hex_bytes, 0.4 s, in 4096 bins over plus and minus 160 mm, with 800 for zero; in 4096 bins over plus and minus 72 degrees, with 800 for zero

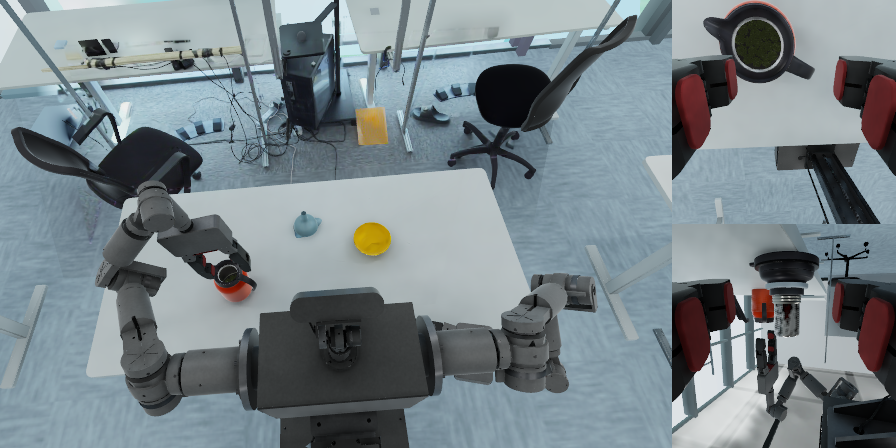R 202 1332 314, -96 22 19, -20 0 -98, 106. L -382 1165 519, 14 99 0, 99 -14 9, 106. Camera 1395, -2 86 51, 100 2 0

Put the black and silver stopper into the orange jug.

80280589A80080080000080080080080080080000A
